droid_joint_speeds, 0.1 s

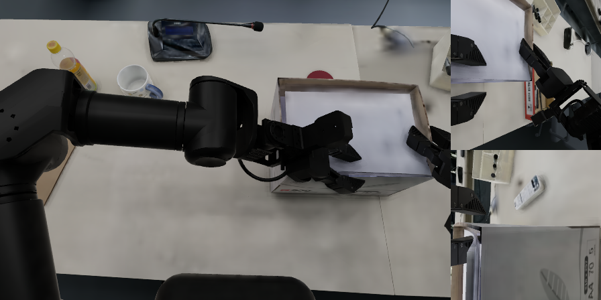R joints 32 -56 -56 -129 80 -68 35, 424 -437 201, 77 -1 -64, 1 100 -1, 35. L joints -106 17 -103 -108 99 24 0, 320 -253 246, 1 -80 -60, -100 -1 0, 44. Camera 149 -10 848, 33 4 -94, 2 -100 -3

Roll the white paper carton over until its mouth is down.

[0.01, 0.00, 0.00, 0.00, 0.00, 0.00, 0.00, 0.67, 0.16, -0.28, -0.06, 0.31, -0.15, -0.07, -0.08, 0.58]
